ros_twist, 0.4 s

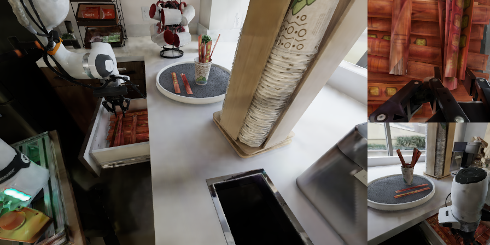R 393 173 -105, -9 -18 -98, -90 43 0, 31. Camera 282 -508 416, 46 57 -68, 79 -62 1

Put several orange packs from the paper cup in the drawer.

twist: {linear: {x: 0.008, y: -0.003, z: 0.140}, angular: {x: 0.01, y: 0.00, z: -0.01}}
gripper: {position: 0.030}
